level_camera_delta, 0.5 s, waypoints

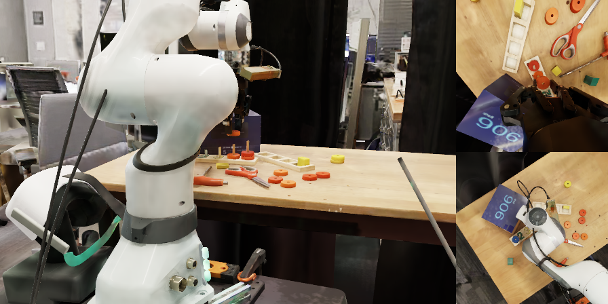R 16 242 1445, 1 100 0, -62 0 -79, 35. Camera 340, 0 21 98, 100 0 0

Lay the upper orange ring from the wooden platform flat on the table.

R635497342500500500465
